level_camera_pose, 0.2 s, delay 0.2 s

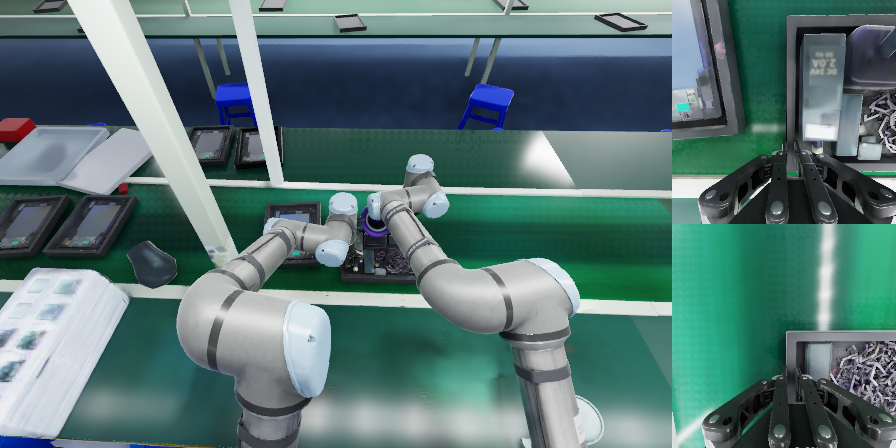R 241 935 755, 1 100 -1, -5 -1 -100, 15. L 8 931 594, 0 100 0, 100 0 -4, 14. Camera 965, -1 76 64, 100 2 0
R560734439501600499495499400015 L502733398500600500600500496014

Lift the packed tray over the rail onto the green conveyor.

R561729439500600499495499400030 L502728398500600500600500496029
